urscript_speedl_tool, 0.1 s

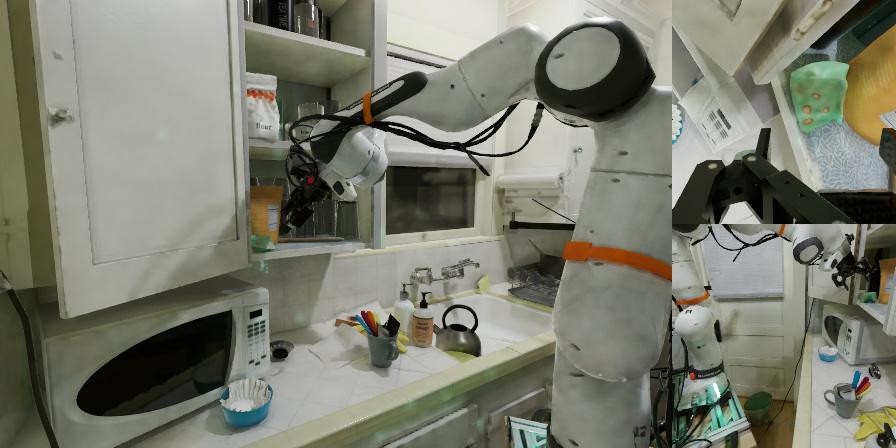R -140 74 862, -67 69 27, -13 -47 87, 81. Camera 519, 0 9 100, 100 0 0

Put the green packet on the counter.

speedl(in_tool([0.001, -0.003, -0.007, -0.01, -0.02, -0.01]), a=5)
rq_move(23)
